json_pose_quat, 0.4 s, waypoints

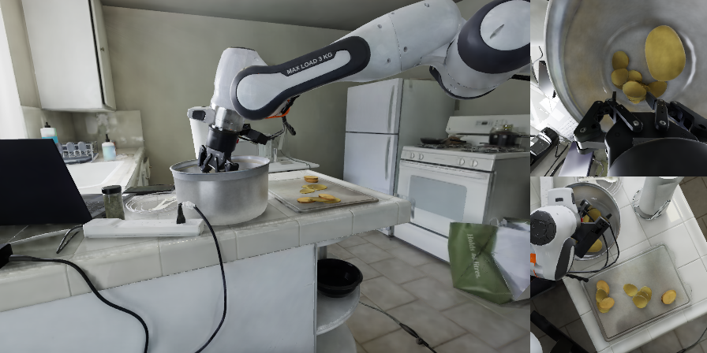R 798 287 68, 29 10 -95, -95 7 -29, 69. Camera 219 692 243, 67 -71 -21, -73 -68 -3
{"arm": {"position": [0.798, 0.287, 0.068], "rotation": [0.142, -0.677, 0.719, -0.067], "gripper": 0.069}}

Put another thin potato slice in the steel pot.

{"arm": {"position": [0.770, 0.206, 0.164], "rotation": [0.101, -0.684, 0.721, -0.046]}}
